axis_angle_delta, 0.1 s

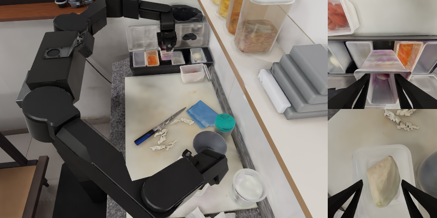R 416 -264 72, -35 36 -87, 73 68 -1, 79. L 405 442 169, 1 16 -99, -100 1 -1, 50. Camera 266 -625 922, 7 64 -77, 99 -12 0

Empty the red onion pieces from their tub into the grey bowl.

right position: 0.0 0.1 0.5; rotation: 0.87 -0.34 -0.36 0.5; gripper: 8.0
left rotation: 0.01 0.43 -0.90 0.1; gripper: 6.5
